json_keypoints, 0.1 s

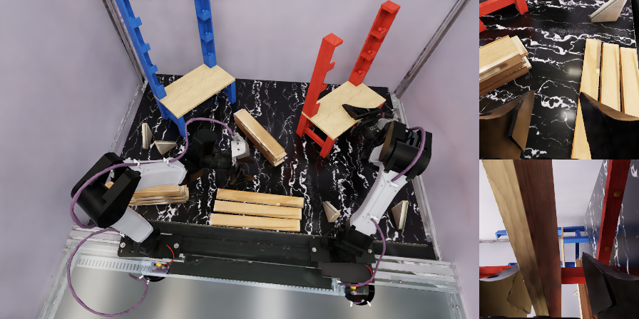R 477 -364 117, 92 40 0, -2 4 -100, 55. L 231 -17 115, 9 -95 -30, -100 -9 0, 55. Camera -193 -1 899, 51 3 -86, 3 -100 -1
{"right": {"points": [367.2, -411.9, 116.3, 477.8, -365.5, 154.1, 476.6, -362.5, 78.9]}, "left": {"points": [219.8, 97.5, 150.6, 193.2, -20.1, 114.7, 268.0, -13.0, 114.8]}}

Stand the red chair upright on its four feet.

{"right": {"points": [344.3, -440.9, 119.3, 454.5, -394.0, 158.2, 454.2, -391.8, 82.3]}, "left": {"points": [219.7, 97.5, 150.5, 192.6, -20.1, 114.7, 268.4, -13.0, 114.8]}}
